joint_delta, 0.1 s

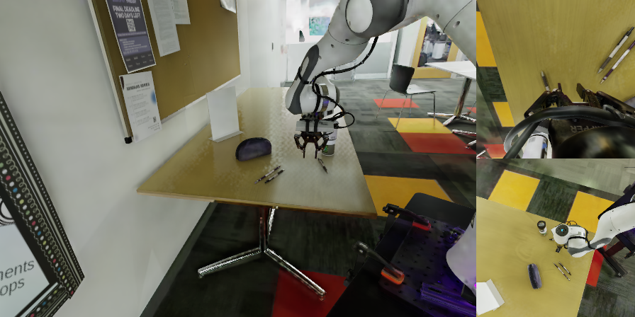R joints -10 47 -19 -99 22 144 18, 581 -308 70, 0 0 -100, 87 50 0, 44. Camera 82 571 563, 66 -61 -45, -70 -71 -6

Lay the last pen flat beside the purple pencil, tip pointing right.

R420503527512471501324499
